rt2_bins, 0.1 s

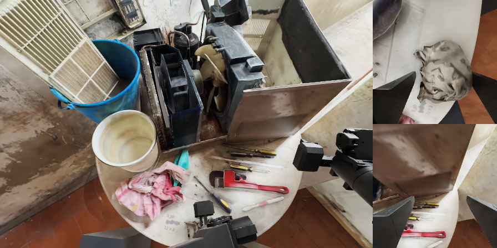R 354 -302 295, 77 0 -64, 1 -100 2, 86. L 116 -41 25, -1 4 -100, -98 -22 0, 86. Camera 158 24 728, 45 4 -89, 9 -100 0

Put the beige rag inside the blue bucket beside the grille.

0 128 128 128 128 128 128 0 128 128 128 128 128 127 4
